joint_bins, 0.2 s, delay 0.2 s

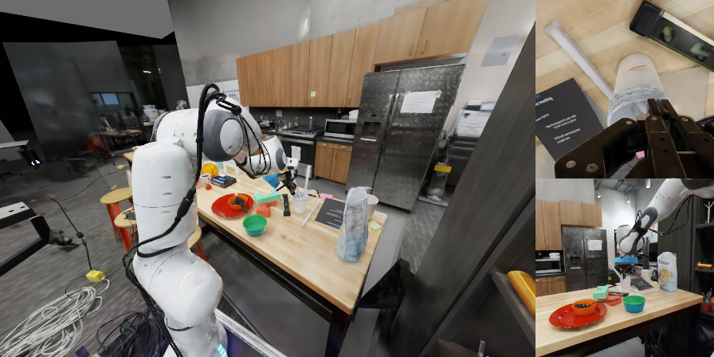R joints -6 10 5 -119 -25 146 54, 650 -45 134, 29 -22 -93, 61 79 0, 9. Camera -127 -332 614, 79 44 -43, 46 -88 -6

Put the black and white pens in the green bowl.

130 114 130 125 134 117 125 0
